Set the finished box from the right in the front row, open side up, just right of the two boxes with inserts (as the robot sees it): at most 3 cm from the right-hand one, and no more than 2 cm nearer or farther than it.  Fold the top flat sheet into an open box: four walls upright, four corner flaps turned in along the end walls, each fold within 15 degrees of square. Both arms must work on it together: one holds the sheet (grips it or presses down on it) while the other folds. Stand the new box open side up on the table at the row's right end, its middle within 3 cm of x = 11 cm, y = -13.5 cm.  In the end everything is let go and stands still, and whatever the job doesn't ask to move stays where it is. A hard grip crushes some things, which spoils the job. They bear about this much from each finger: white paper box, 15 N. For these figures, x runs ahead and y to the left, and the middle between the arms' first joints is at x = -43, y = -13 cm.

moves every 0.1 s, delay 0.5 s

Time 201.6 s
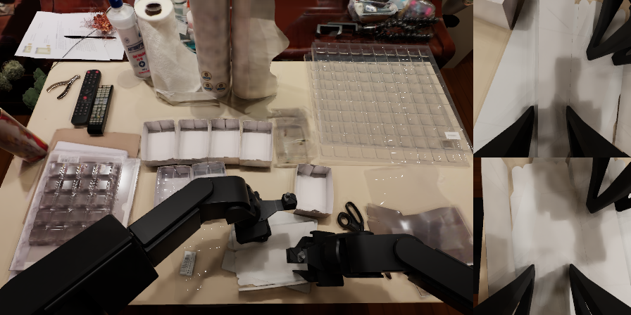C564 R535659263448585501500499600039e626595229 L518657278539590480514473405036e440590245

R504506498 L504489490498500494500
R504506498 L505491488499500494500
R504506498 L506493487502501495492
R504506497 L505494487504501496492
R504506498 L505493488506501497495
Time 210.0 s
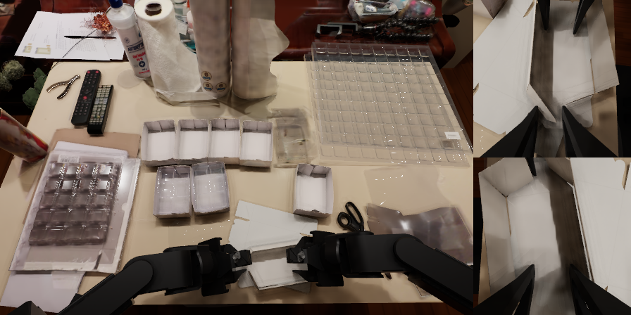C564 R535659263448585501500499600039e626595229 L507658261569572512516501401027e412599217

R504506497 L498493497
R504506497 L496492497
R504506497 L495490497
R504506497 L493490499
R504506497 L494492500
R504506497 L496494502
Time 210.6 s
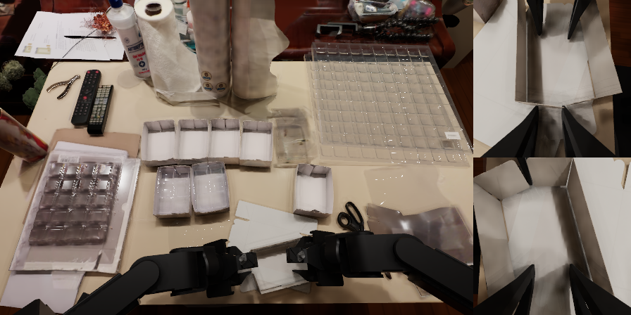C564 R535659263448585501500499600039e626595229 L509658260569571510514500401026e413600218

R504506497 L497494503
R504506497 L497494503
R504506497 L497494503
R504506497 L497494503
R504506497 L497495503
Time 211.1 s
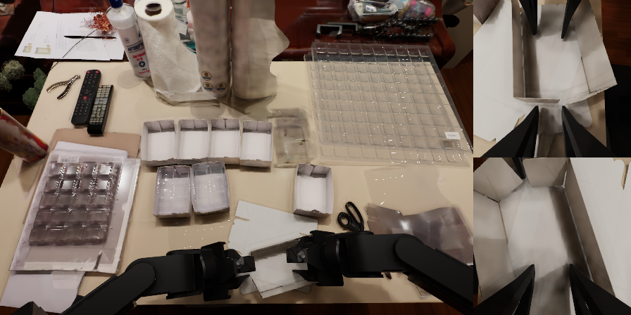C564 R535659263448585501500499600039e626595229 L508657258570571509513500401026e412599217

R504506497 L498497503
R504506497 L499498502
R504506497
R504506497
R504506497
R504506497
R504506497 L498485500
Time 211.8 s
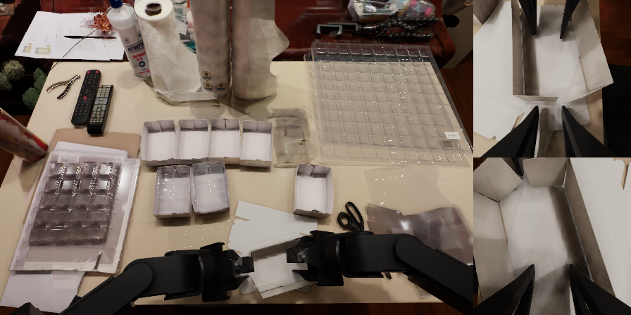C564 R535659263448585501500499600039e626595229 L508656258570571508513499401026e411599217

R504506497 L498470499
R504506497 L498466502502500501500
R504506497 L510470503504498504500
R504506497 L521477496504496508500
R504506497 L535483485503497509509
R504506497 L547487480503498509509
R504506497 L539492482503501505506
R504506497 L535497481501501506506
R504506497 L529503486502496512506
